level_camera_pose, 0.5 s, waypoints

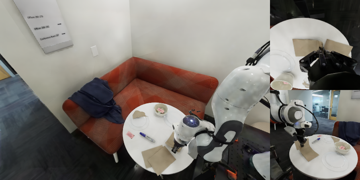R 245 811 291, -1 100 0, -66 -1 -75, 9. Camera 867, -3 66 75, 100 4 0
R561703323499600500434499425009

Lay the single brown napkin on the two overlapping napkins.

R548680313500600500424500435000
